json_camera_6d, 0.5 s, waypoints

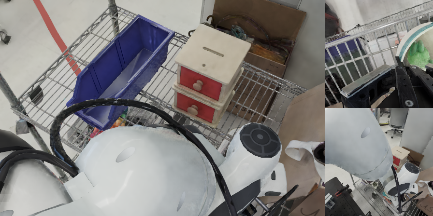R 159 236 867, 0 54 84, -65 -64 41, 5. Camera 907, 0 -53 -85
{"arm": {"position": [0.159, 0.236, 0.867], "rotation": [-0.761, 0.546, -0.350, -0.648, -0.644, 0.407], "gripper": 0.005}}

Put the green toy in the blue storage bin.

{"arm": {"position": [0.169, 0.206, 0.856], "rotation": [-0.858, 0.432, -0.278, -0.513, -0.727, 0.456], "gripper": 0.000}}
